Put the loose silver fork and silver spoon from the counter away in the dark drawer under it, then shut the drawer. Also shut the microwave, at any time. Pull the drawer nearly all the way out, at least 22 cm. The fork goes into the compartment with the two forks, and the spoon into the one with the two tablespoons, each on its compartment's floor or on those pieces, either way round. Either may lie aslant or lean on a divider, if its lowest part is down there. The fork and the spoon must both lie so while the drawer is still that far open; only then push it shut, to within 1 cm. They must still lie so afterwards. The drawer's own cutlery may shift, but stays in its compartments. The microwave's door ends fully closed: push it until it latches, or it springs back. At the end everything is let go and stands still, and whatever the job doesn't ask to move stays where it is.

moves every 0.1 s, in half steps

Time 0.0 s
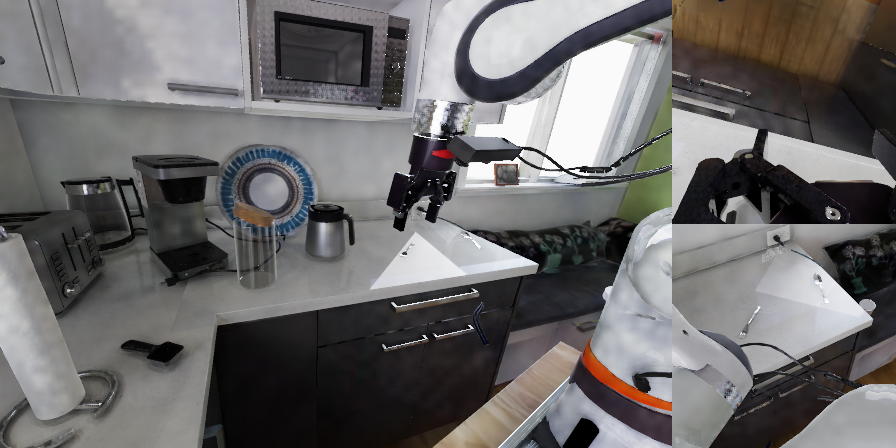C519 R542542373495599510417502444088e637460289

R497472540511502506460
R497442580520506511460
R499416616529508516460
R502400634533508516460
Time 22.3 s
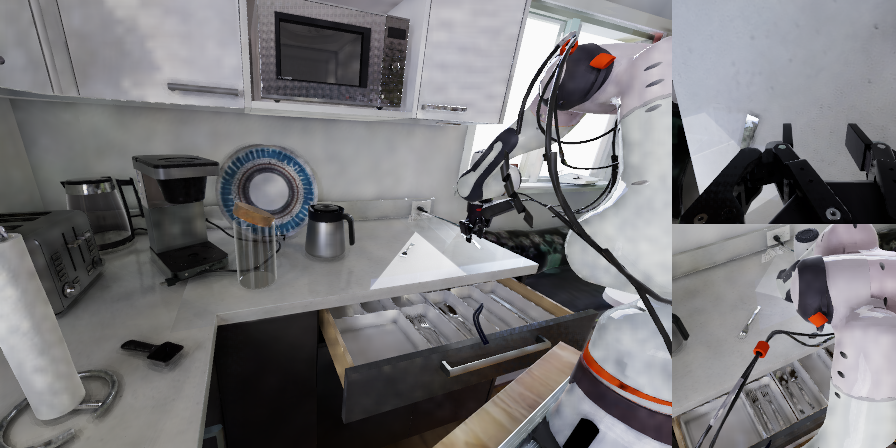C519 R643594497519597518408523470050e623473383

R527520560497516519500
R532518571498518520500
R523518555495514519500
R525520559496514521500
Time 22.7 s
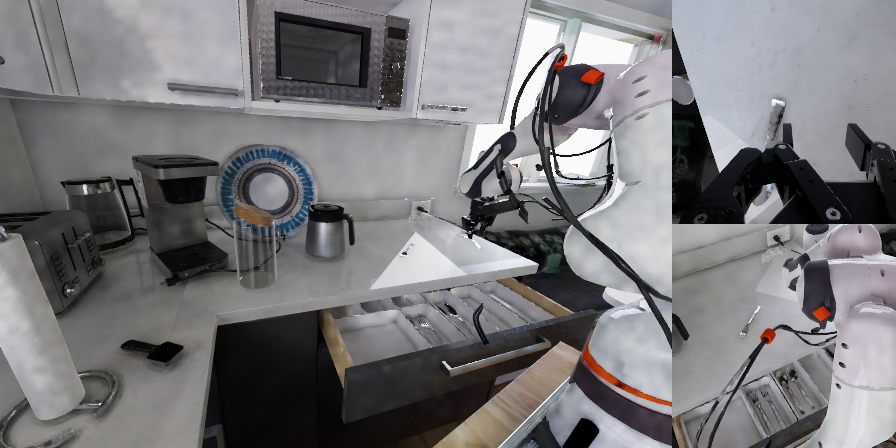C519 R649594506515597519404519480050e627479388

R525520565499516522500
R528518571499518522500e527578547
R523518560498514520500
R518520553497512519500
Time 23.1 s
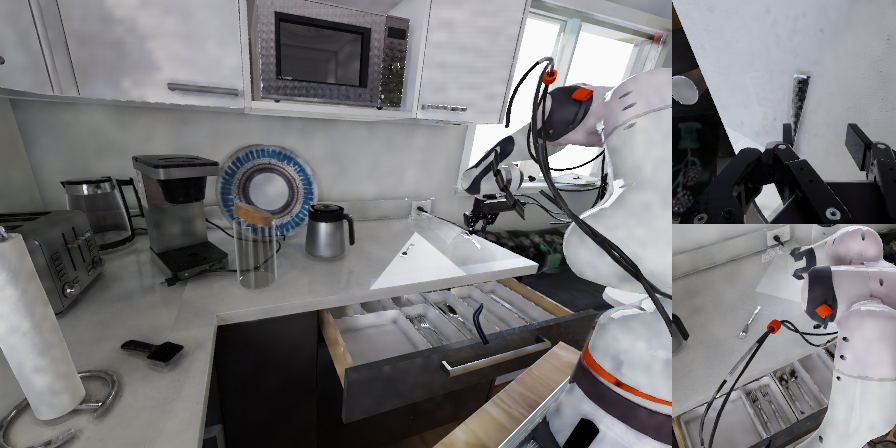C519 R654594516511597521401513490050e630487393

R516520548496508517500
R513518542496508517500
R512518534498508516500
R507516527497506514500
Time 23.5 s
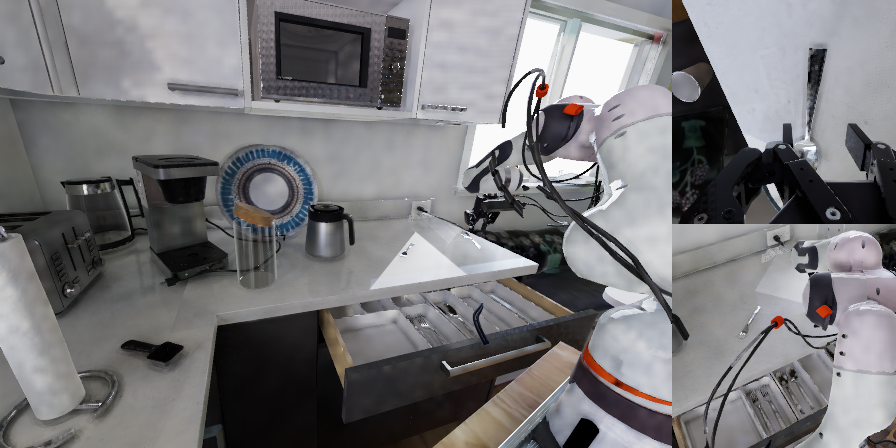C519 R658594523508597522401510495050e632494396

R504516520495504515500
R500516515495504513500
R499514513495504513500
R498516512495504515500
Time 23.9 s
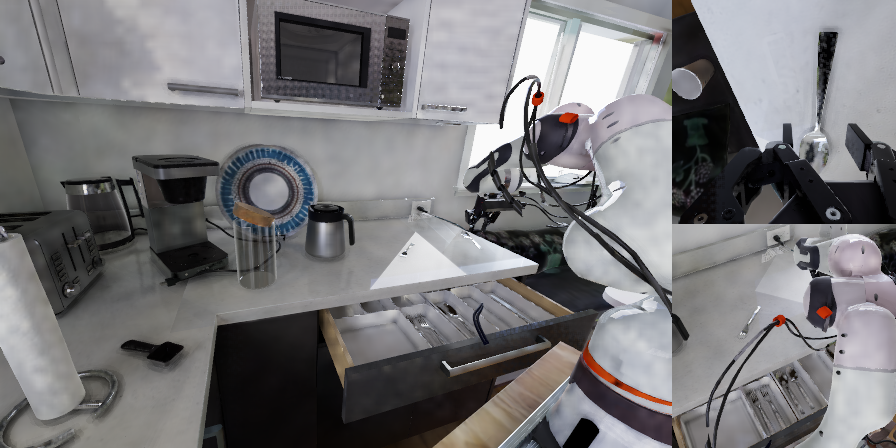C519 R660594526507597523400508498050e633499398

R498516512495504515500
R496516506495504513500
R492514501495502513500
R488514497494502511500
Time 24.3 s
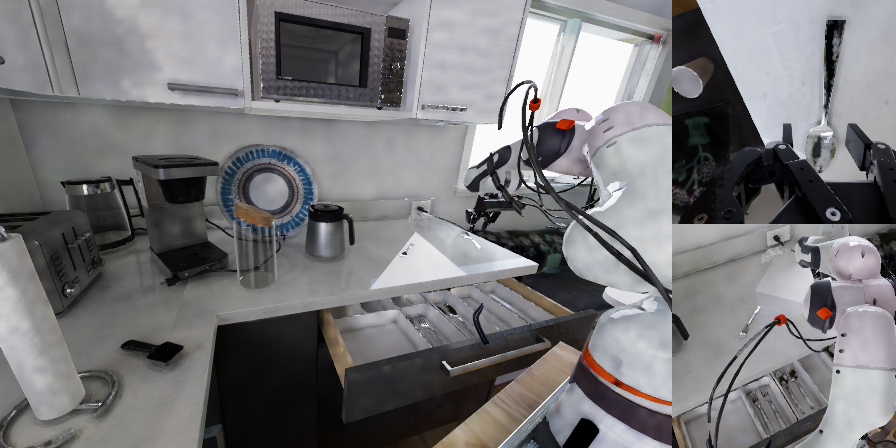C519 R662595528507597524400507499050e633502399

R486514493494502511500
R485514491494500511500
R485514489494500511500
R488510492496500510500
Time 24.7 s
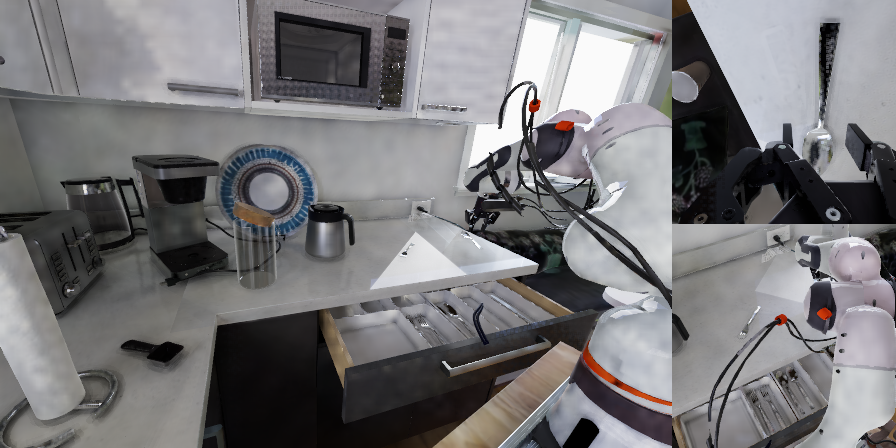C519 R660596528504597522400505500050e634503399

R493506494497498508500
R498504496
hold
hold
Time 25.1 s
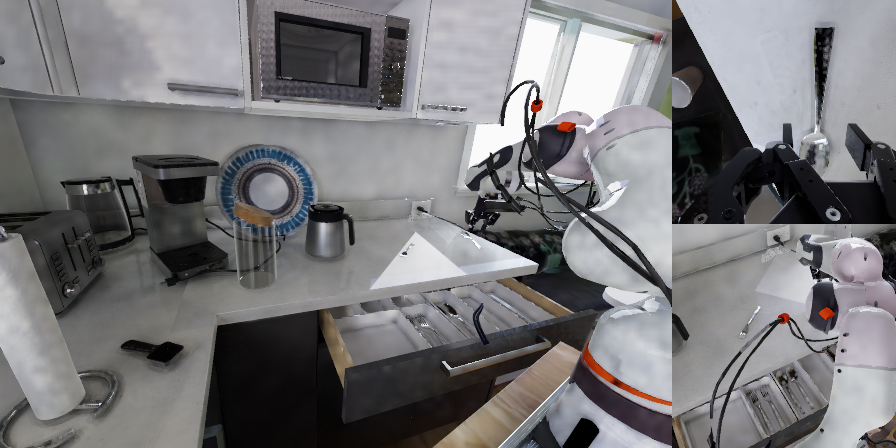C519 R660596527502598521400502500050e634503399

hold
hold
hold
hold
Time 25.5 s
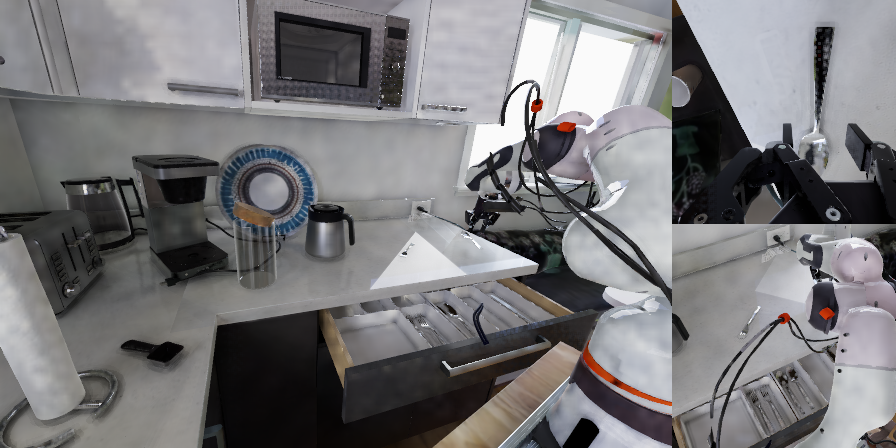C519 R660596527501598521400502499050e634504400

hold
R495522509498500496500
R491544519497500493500
R490556522497500493500
R495560524498500490500
R503548518498500490500
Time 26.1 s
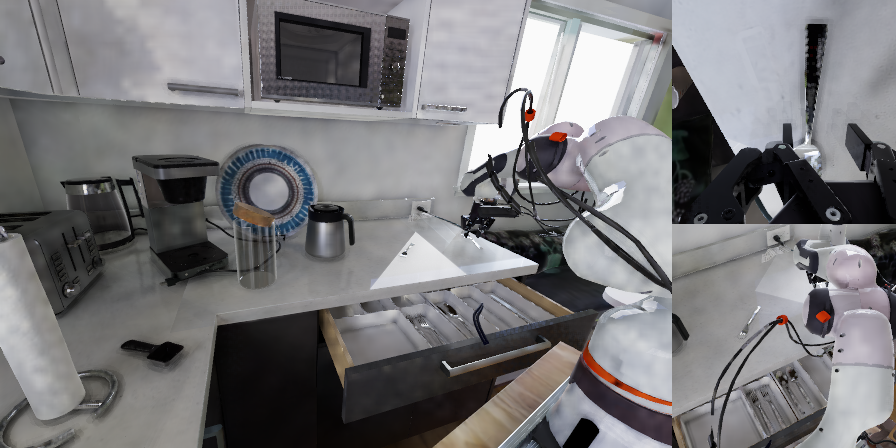C519 R657604529501598520400501498050e633510402

R510534513500502489500
R515518509500502489500
R516508506500502489500
R516502506501502491460
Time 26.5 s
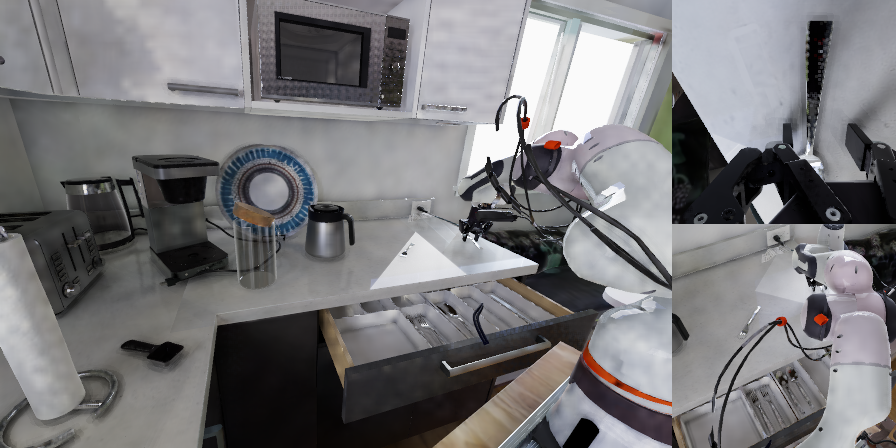C519 R657607530501598520400502497048e633514403

R513502505501502491460
R512502503501502491460
R512502502498502490463
R512504502498502490472
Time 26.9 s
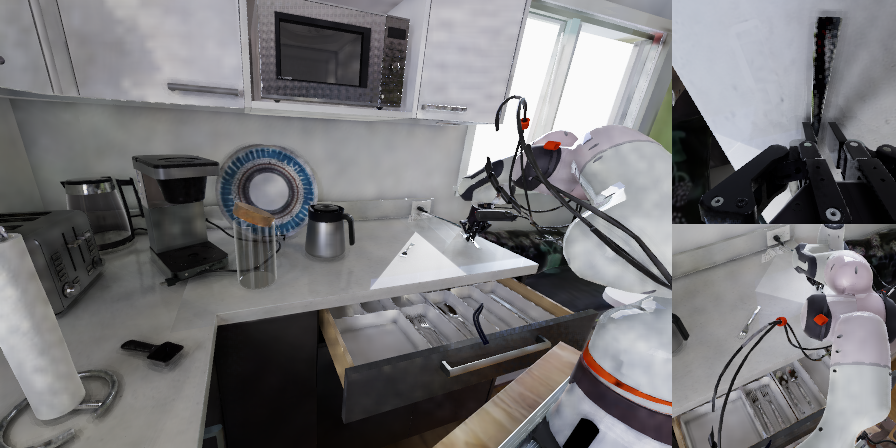C519 R657607531501598520400502497013e633514403

R511504500498502490482
R509506501499502492491
R506506500500504496492
R506494498499502498492
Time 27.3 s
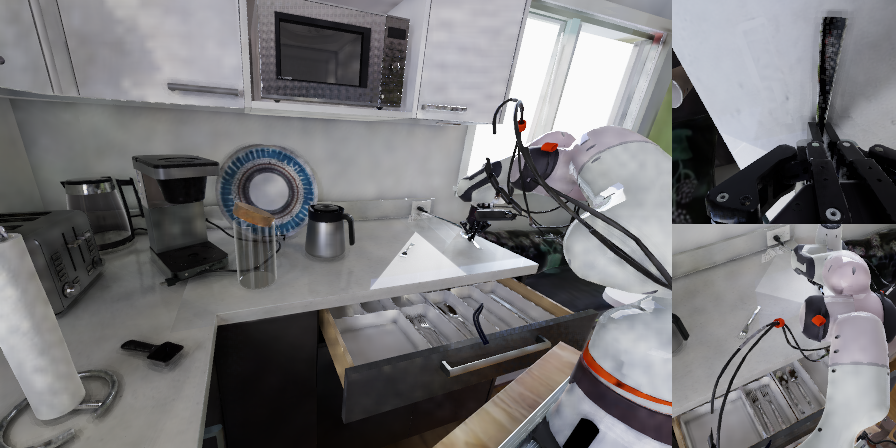C519 R658607531505598520400505497008e632515403

R506484493
R506462493
R502438495
R494406481496494502492
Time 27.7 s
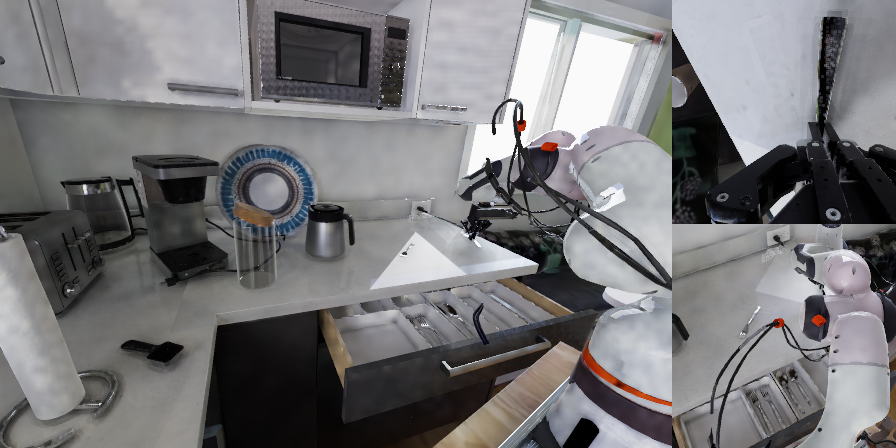C519 R659605531506598520400506498008e632514403

R484384463490488502492
R478390448486482504492
R471406436484476504492
R472440444487480505492
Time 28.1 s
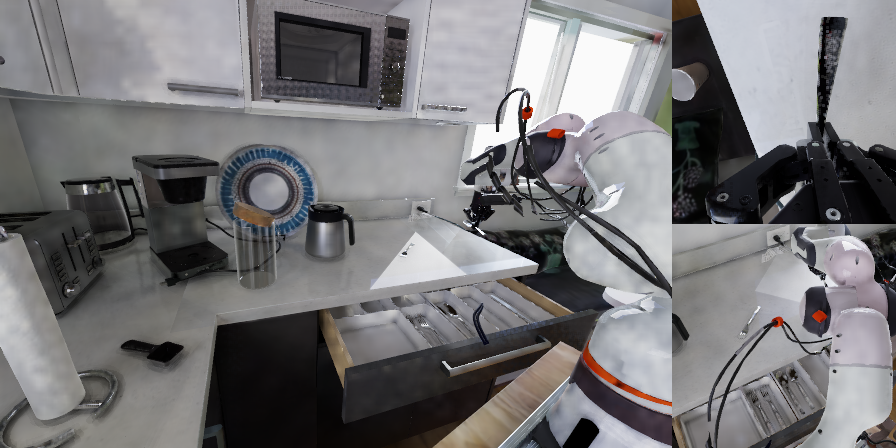C519 R658591528506599515401507493008e632506401

R477466455492484506492
R482482467495488504492
R485490474498490505492
R486488478498492505492
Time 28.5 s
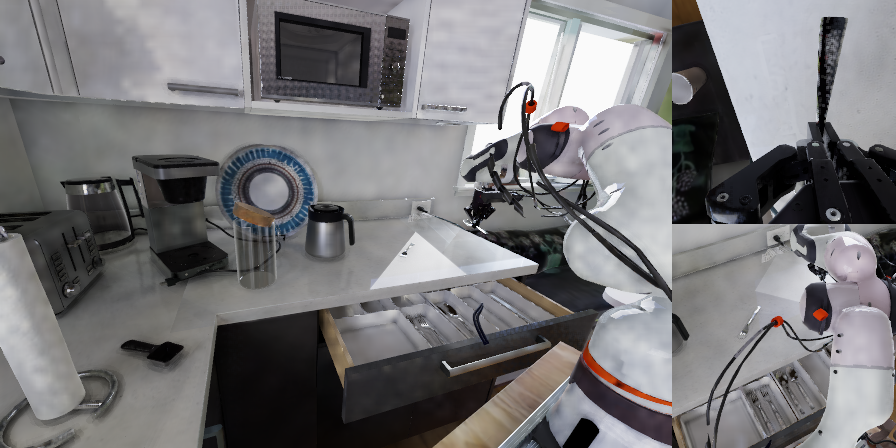C519 R657590525505599513401506489008e632503400

R488484481500492504492
R490484482500494504492
R490494482
R491508484
